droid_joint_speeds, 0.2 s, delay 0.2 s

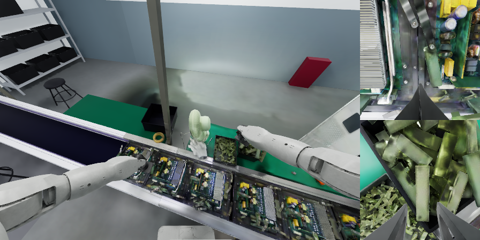R joints -53 -41 88 58 -134 -1 -59, 655 -426 146, 19 -43 -88, -78 -61 13, 39. L joints 44 51 -92 -82 91 36 -24, 485 282 74, 16 -5 -99, -30 -95 0, 0. Torso joints -37. Base. Camera 159 58 968, 66 0 -75, 0 -100 0

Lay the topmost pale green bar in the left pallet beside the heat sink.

[-0.21, 0.17, 0.55, -0.29, -0.38, -0.16, -0.01, 0.55, 0.00, 0.00, 0.00, 0.00, 0.00, 0.00, 0.00, 1.00, 0.000, 0.000, 0.000, 0.00]
